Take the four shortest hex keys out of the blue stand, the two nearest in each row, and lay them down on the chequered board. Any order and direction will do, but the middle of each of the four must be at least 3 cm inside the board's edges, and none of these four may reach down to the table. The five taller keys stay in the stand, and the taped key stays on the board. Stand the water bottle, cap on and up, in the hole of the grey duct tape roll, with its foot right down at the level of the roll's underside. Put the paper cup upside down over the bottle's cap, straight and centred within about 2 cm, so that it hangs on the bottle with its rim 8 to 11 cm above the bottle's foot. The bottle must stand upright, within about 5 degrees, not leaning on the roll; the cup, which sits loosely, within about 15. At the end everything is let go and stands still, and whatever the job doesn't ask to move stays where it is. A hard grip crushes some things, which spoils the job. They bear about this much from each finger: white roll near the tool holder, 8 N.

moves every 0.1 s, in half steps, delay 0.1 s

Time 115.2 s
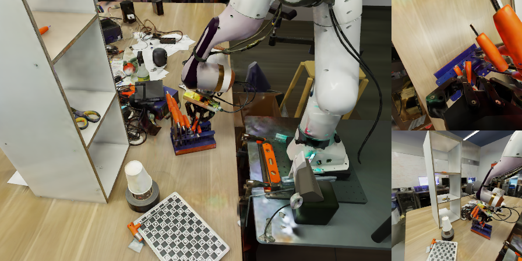C544 R501702468476596487409483537013e566547438

R500508500
R500508500
R500508500
R500508500
R500508500
R500508500
R500508500
R500508500
R500508500
R500508500
R500508500
R508482495
R516458488498502497490
R516442488
R516428488
R516418488
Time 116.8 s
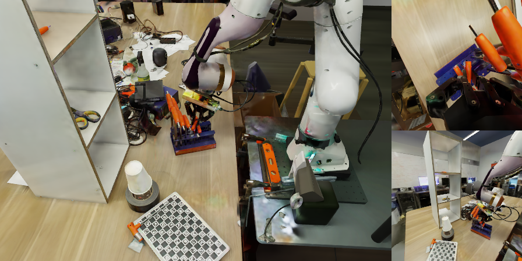C544 R501701468478597487408484537013e567546437

R518414487
R518416487
R519418485
R519422485
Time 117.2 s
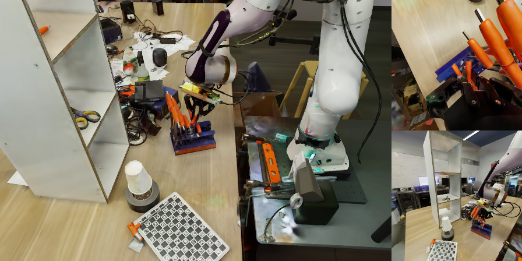C544 R500693468477597487409484537013e574542435

R520424483
R522426482
R522428482
R522428479
